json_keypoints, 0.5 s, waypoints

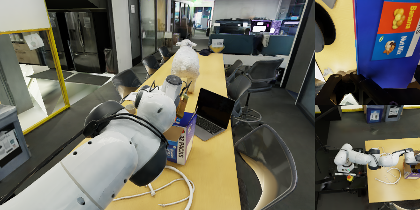R 893 -6 163, 45 29 -84, -89 4 -46, 76. Camera -7 -272 706, 85 27 -44, 30 -95 -1
{"arm": {"points": [839.3, -41.5, 264.7, 935.9, -8.5, 185.5, 851.0, -4.3, 141.5]}}

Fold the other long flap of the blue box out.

{"arm": {"points": [839.2, -41.6, 263.8, 939.8, -9.4, 185.3, 842.6, -2.4, 138.2]}}
